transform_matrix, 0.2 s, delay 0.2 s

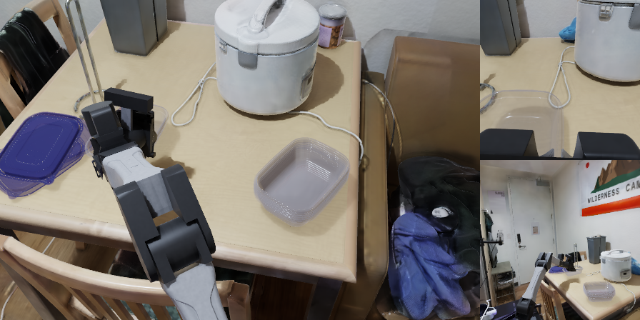R 553 346 82, 95 -8 -32, -9 -100 -3, 7. Camera -116 8 753, 68 14 -72, 20 -98 0
matrix: 0.312 -0.088 0.946 0.553 -0.052 -0.996 -0.076 0.346 0.949 -0.026 -0.315 0.082; gripper: 0.007

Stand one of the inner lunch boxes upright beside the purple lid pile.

matrix: 0.337 -0.097 0.937 0.550 -0.028 -0.995 -0.093 0.342 0.941 0.005 -0.338 0.059; gripper: 0.000
